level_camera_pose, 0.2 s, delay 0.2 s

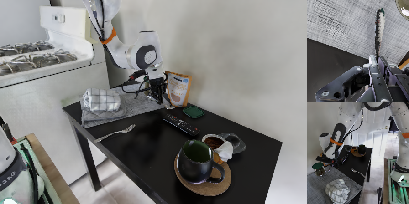R 39 443 709, 18 98 2, 63 -13 77, 6. Camera 480, 1 53 85, 100 -1 0
R510611427518598502563487577006

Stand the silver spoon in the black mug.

R511590403490598514554493584000
